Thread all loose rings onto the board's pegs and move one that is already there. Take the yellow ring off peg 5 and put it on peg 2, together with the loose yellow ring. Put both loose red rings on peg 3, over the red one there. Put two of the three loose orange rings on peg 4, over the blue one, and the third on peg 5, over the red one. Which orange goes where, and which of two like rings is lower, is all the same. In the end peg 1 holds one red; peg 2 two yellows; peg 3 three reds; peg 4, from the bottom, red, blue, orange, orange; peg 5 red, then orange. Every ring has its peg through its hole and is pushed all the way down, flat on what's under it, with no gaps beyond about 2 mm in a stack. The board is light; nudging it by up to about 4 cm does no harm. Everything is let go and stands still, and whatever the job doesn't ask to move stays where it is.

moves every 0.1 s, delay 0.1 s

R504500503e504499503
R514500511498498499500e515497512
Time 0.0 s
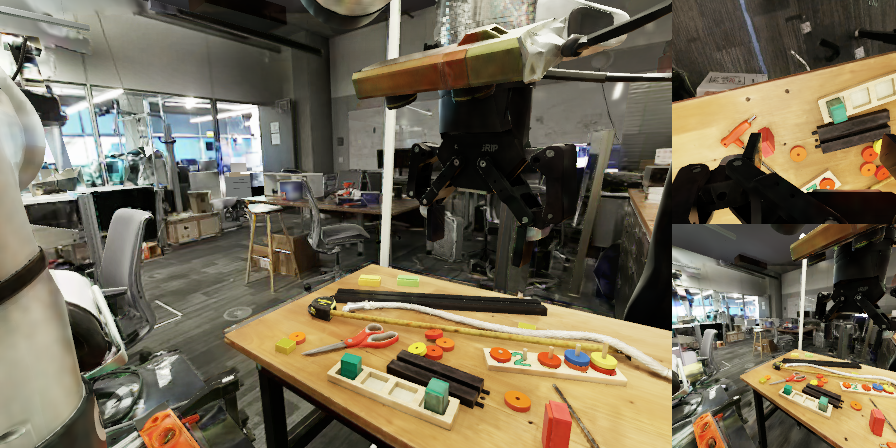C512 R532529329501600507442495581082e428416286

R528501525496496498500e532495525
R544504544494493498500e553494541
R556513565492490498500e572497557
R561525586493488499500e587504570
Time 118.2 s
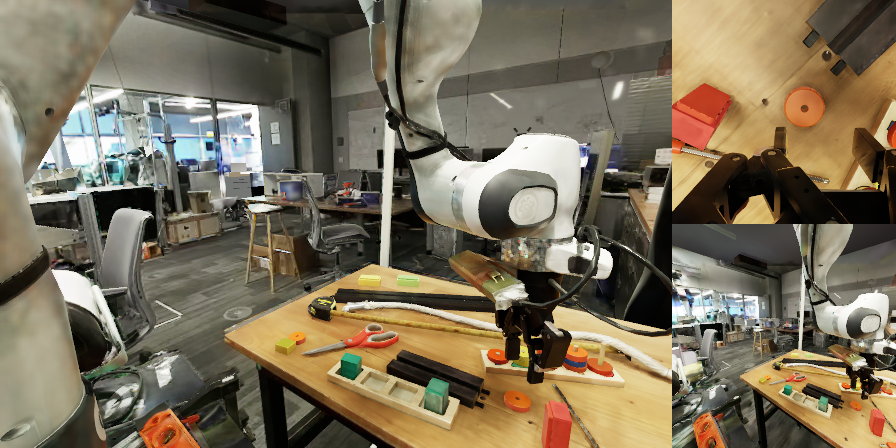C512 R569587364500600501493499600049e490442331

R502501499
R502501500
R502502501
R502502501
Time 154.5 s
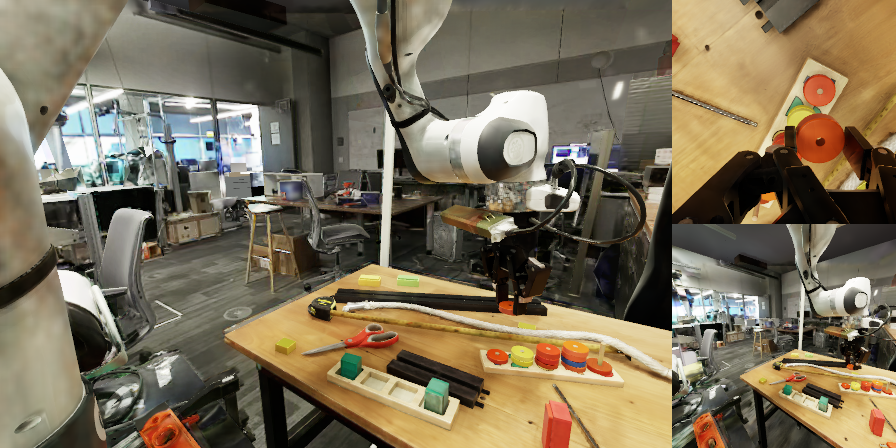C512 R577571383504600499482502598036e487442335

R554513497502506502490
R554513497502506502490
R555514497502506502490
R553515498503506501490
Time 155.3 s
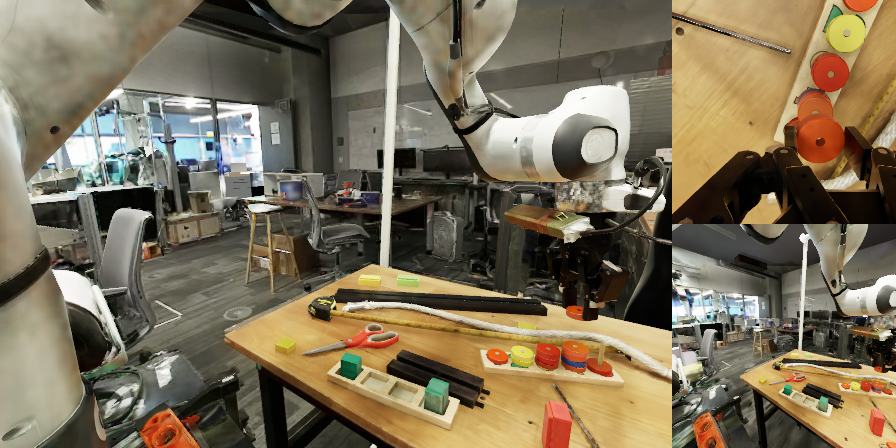C512 R601571377503600498493502600036e498455336

R527515501503504502490
R523515502503503501490
R519517503503502501490
R515519503503501501490
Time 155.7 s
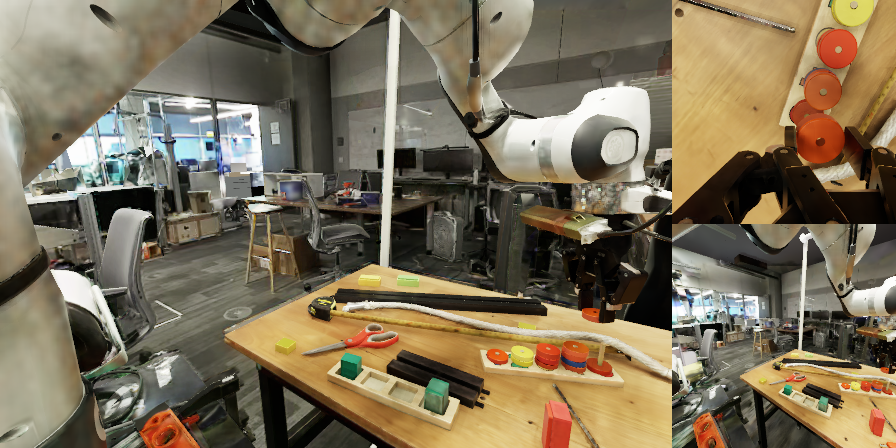C512 R606572376503600498495502600036e501460336

R513520503502501501490
R512521502503501502490
R512521502503501502490
R512519502503501501490
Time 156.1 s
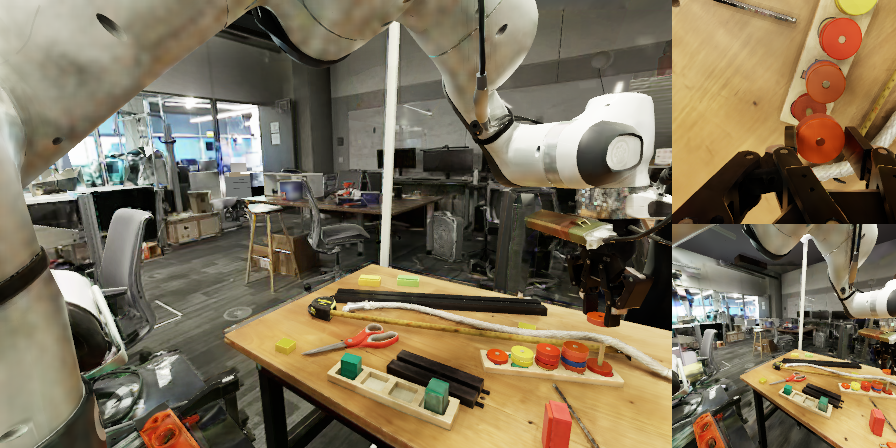C512 R608574376503600498496503600036e503462336

R510517502503501501490
R508515503503501501490
R507513503503501501490
R506512502503501502490
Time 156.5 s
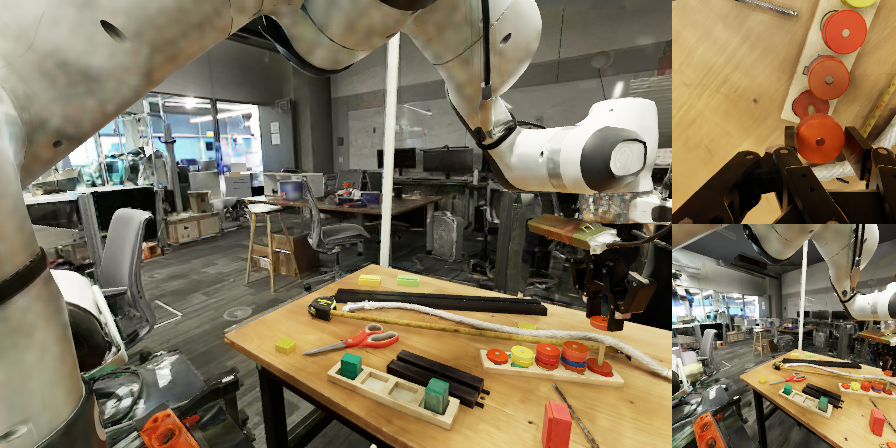C512 R609575376503600497496503600036e504465336

R505512502503501502490
R505512502503501502490
R505512502
R504509502
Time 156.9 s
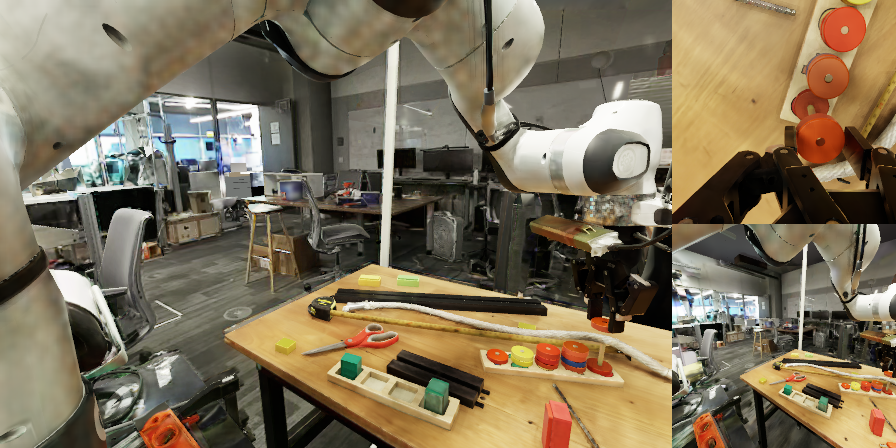C512 R610577376502600498497502600036e504466336

R502505502
R500500503
R499497502
R499497501
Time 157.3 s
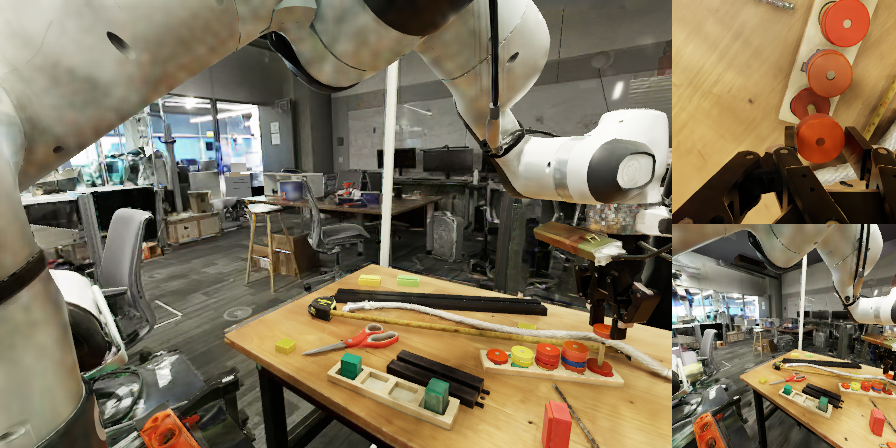C512 R611579377502600500497500600036e506469336

R498498500
R498499499
R498499499
R498499499
R498499499
R498499499
R498499499
R497503498
R497507498500500501490
R497510498
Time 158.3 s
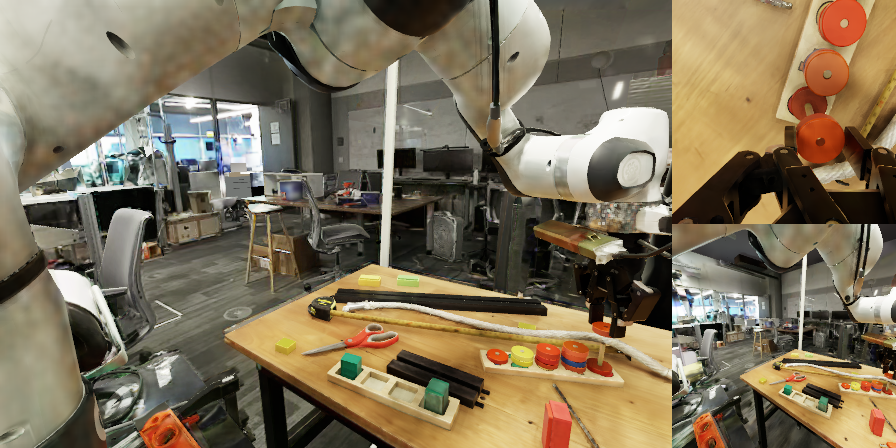C512 R611579377502600500497500600036e506469335

R498512498
R500511499
R501511500
R502509501
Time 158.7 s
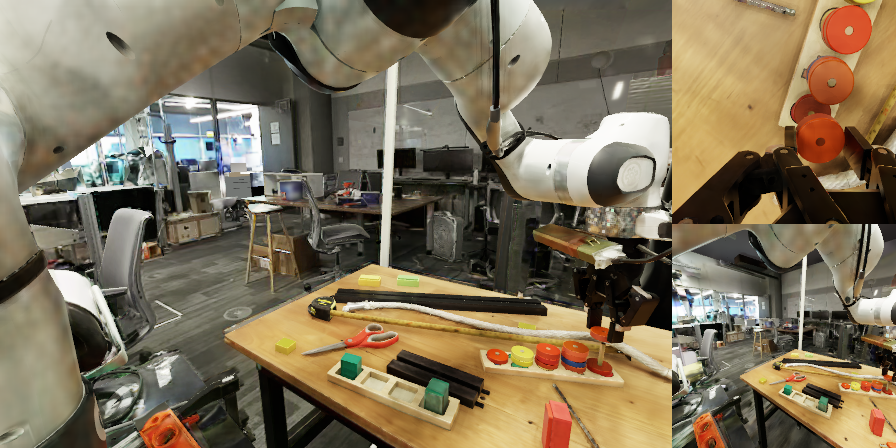C512 R610581376500600500497500600036e506469335

R503507501
R503505501
R504505501
R504504502
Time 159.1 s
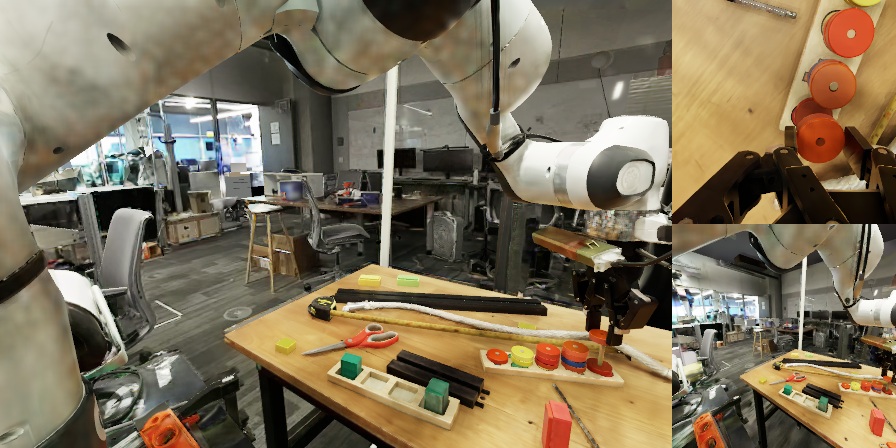C512 R609582376500600500497500600036e506470335

R504503502
R504502502
R504501502
R503502502
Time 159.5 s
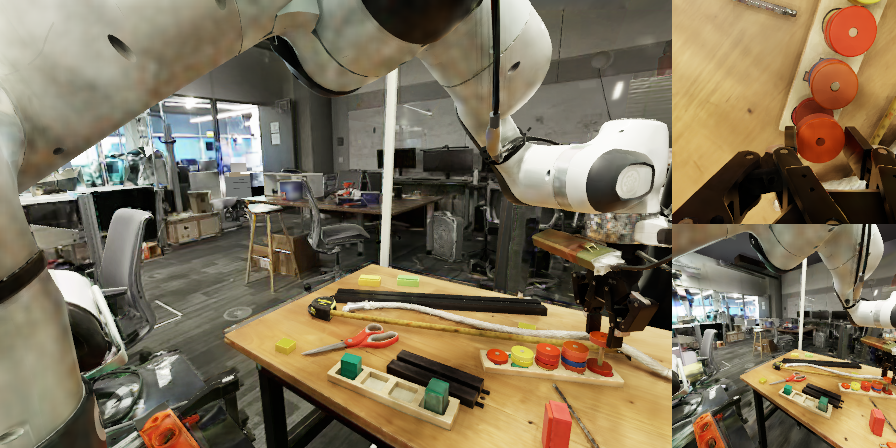C512 R610583376500600500497500600036e506470335

R502504501
R501505501
R501505500
R500506500
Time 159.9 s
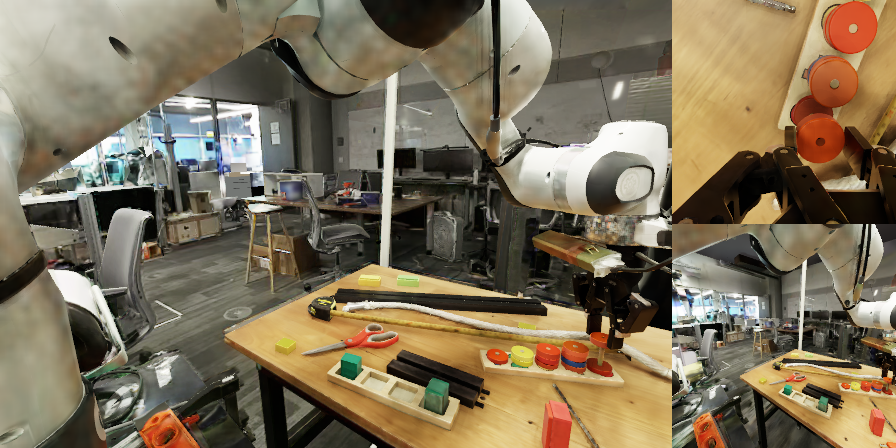C512 R610583376501600500497500600036e507471336

R500507500
R500506500
R500504500
hold
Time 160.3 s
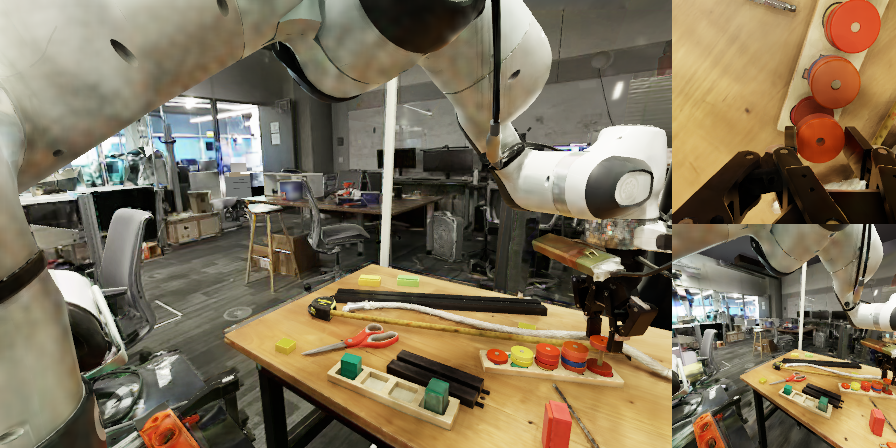C512 R610585376501600500497500600036e507472336

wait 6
R500504500
R502508501
R503512501
R504514502
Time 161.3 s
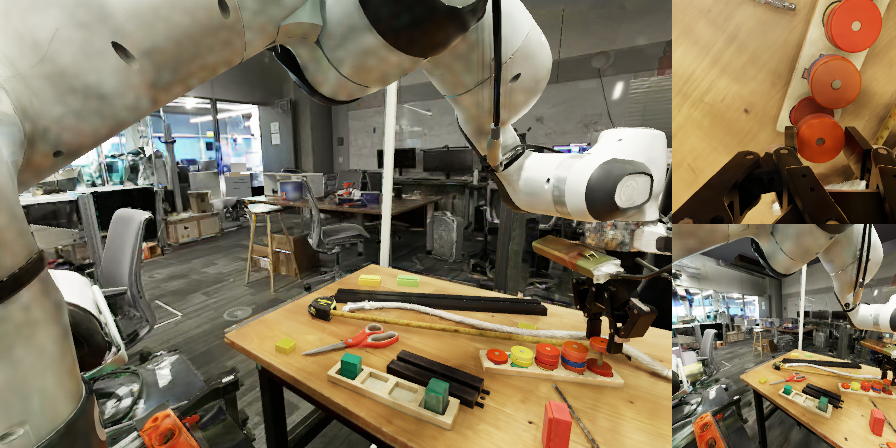C512 R610586377501600500497500600036e507473336

R504514502
R504514502
R504513501
R503513501
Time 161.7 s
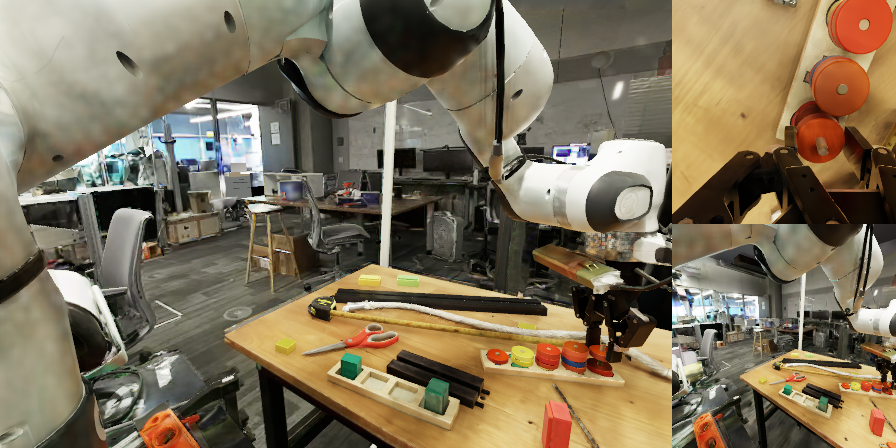C512 R611591377500600500497500600036e508477336

R503511501
R503510502
R503506502
R503503502
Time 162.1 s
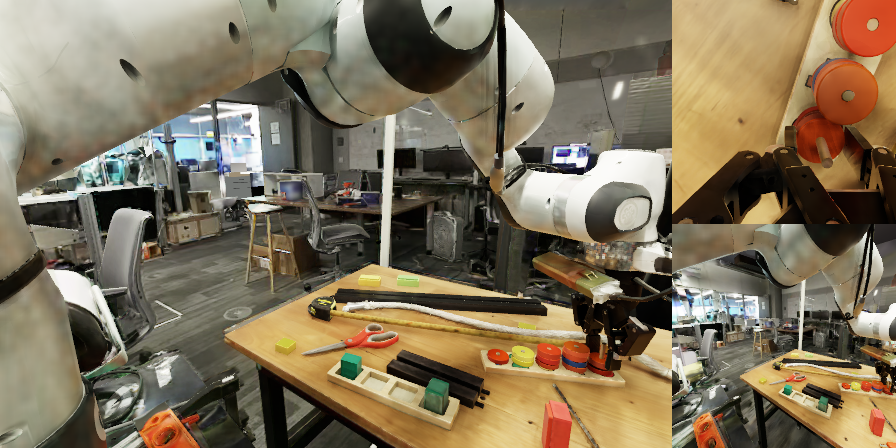C512 R611593377500600500496500600036e509479336

R502502501500500500517
R502502500500500500518
R501502500500500500517
R500502500500500500512
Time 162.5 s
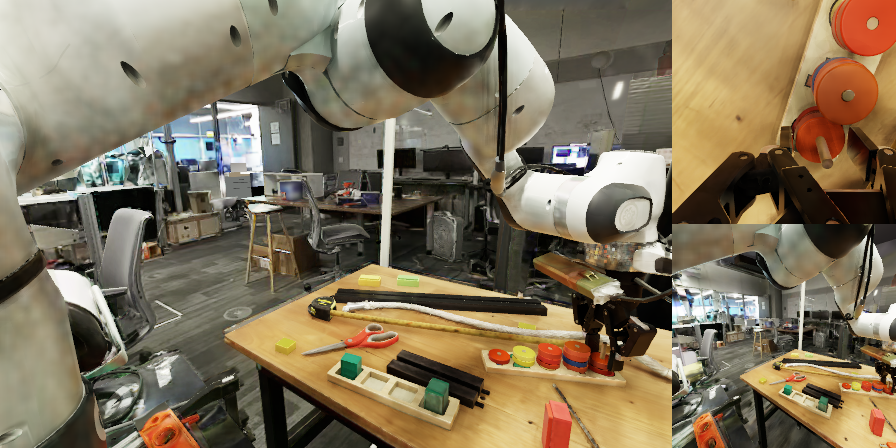C512 R612594377501600500496500600050e509480336

hold
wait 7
R500492500
R500485500
R499463499500500500529
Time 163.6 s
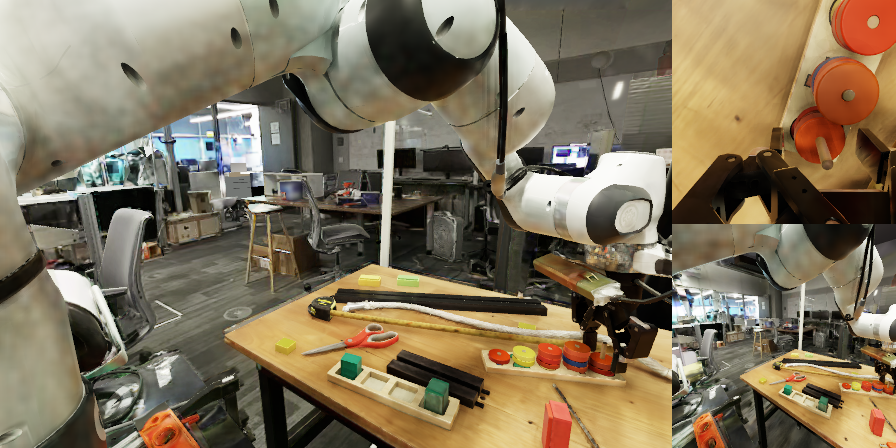C512 R612593377501600501496499600053e509479336

R497444498500500501529
R491429497499500501527
R483422494499500502518
R480443491498500503510
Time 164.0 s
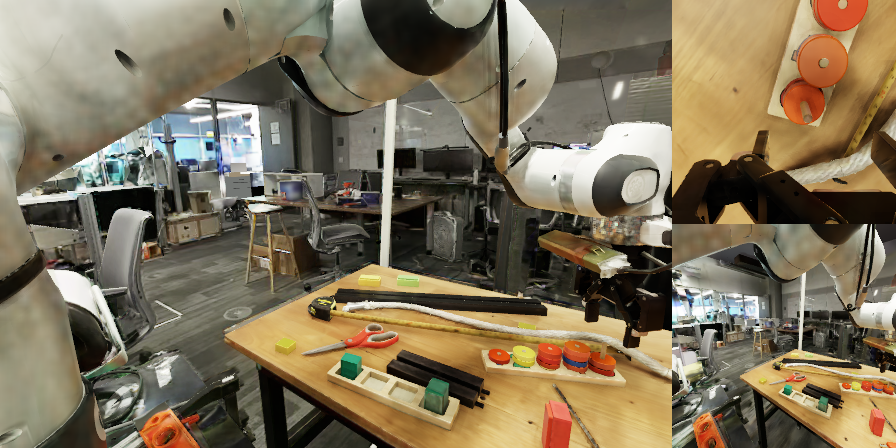C512 R615578379504600503497497600080e507473335

R479466489497500503500
R480487489496500503500
R483499490496499503500
R485502491496499503500
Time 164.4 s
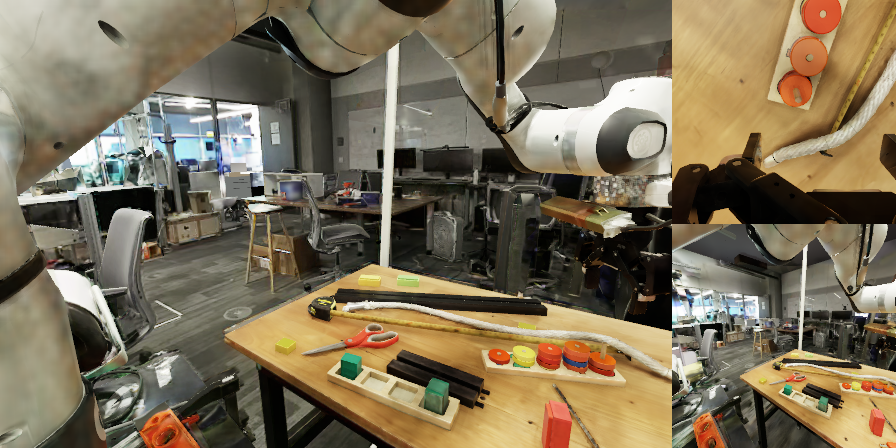C512 R613569379502600504497497600082e505466334

R488499492497499502500
R490496493497499501500
R493494494
R496495496
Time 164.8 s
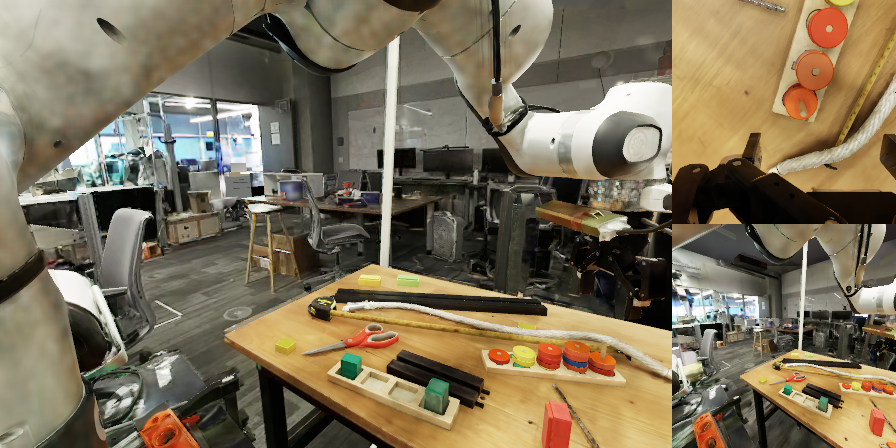C512 R610570378501600501496499600082e504464334

R498497497
hold
R501502500
R502503501
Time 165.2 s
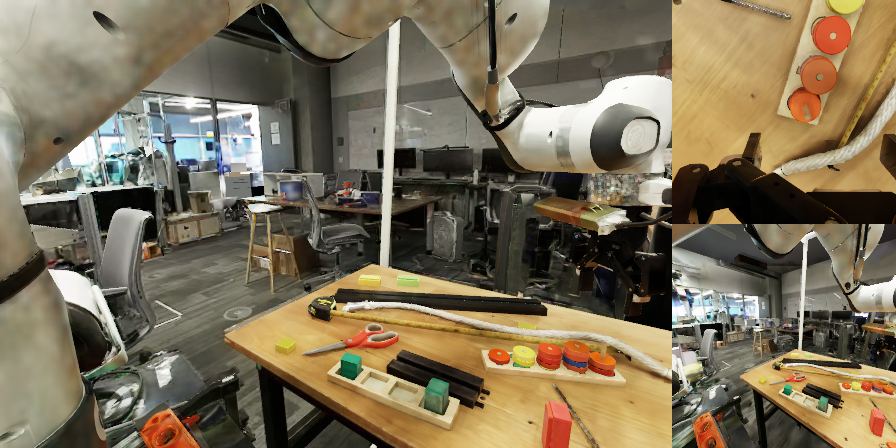C512 R609569377501600501496500600082e504462334

R502502501
R503502502
R503502502
R503502502
R503502502
R503502502
R503502501
R503501501
R503501501
R503501502
R503500501
R502500501
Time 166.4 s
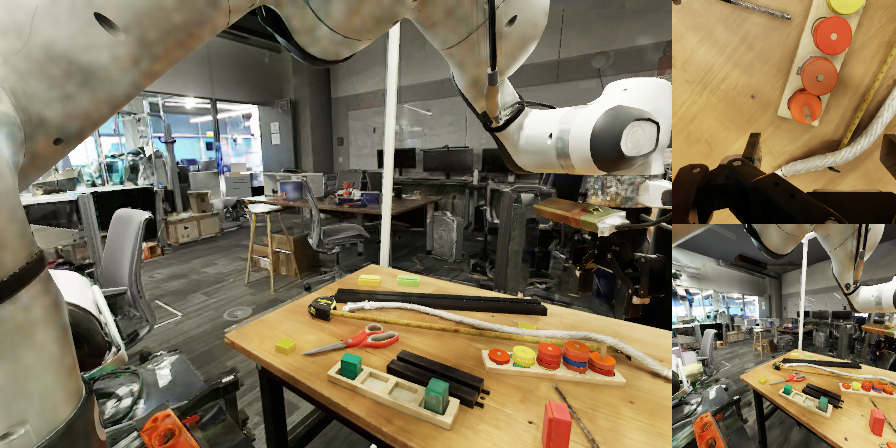C512 R609569377501600500496500600082e504463334

hold
hold
hold
hold
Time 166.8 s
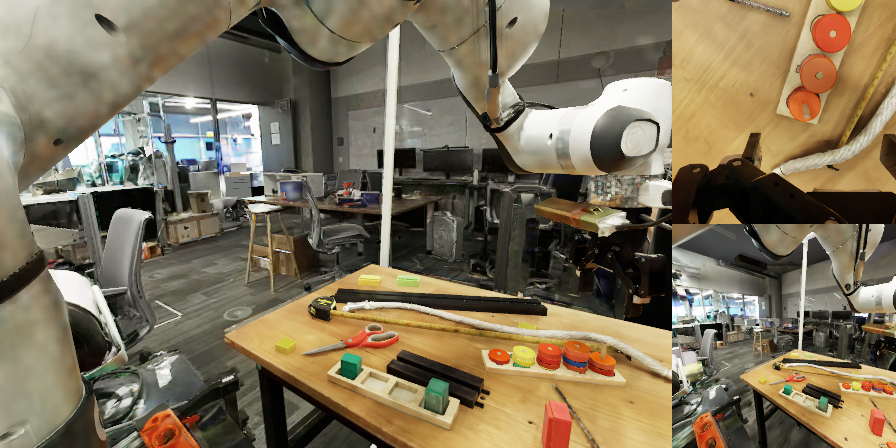C512 R610569377501600501496500600082e504463334

done
